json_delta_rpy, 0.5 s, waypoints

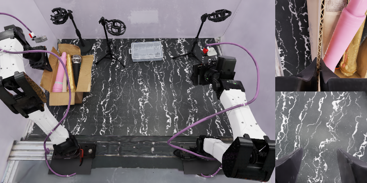R 331 -295 171, 78 21 -59, 25 -97 -1, 59. L 370 448 179, 37 -15 -92, 3 -98 17, 3. Camera -131 -17 834, 49 2 -87, 1 -100 -2

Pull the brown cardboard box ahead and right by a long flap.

{"right": {"position": {"x": 0.0, "y": 0.0, "z": 0.1}, "rotation": {"roll": 0.1, "pitch": 0.0, "yaw": 0.1}}, "left": {"position": {"x": 0.2, "y": 0.2, "z": -0.2}, "rotation": {"roll": -0.1, "pitch": -0.1, "yaw": 0.2}, "grip": 0.00}}
